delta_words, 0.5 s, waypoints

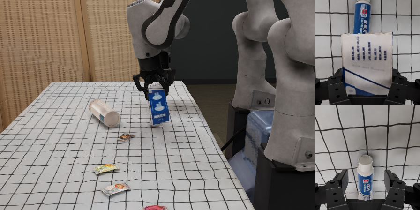R 7 356 1366, -2 91 -42, 100 0 -3, 50. L -3 327 1198, 18 97 18, 98 -19 2, 50. Camera 438, 0 29 96, 100 0 0

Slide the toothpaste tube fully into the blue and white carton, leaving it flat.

R left 5 down 5 near 2 tipaway 0 L right 3 up 5 away 1 tipaway 1 cw 1 tipright 1 close 40
